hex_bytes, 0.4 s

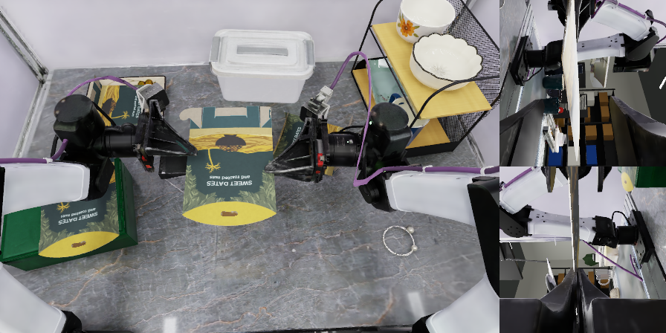R 37 496 280, -100 0 4, 0 100 -1, 2. L -102 494 295, 100 0 2, 0 -100 -1, 56. Camera 707, 0 87 49, 100 1 0

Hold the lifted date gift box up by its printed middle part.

8008048007FC80080BFFF7F780580580F7FD7FE568
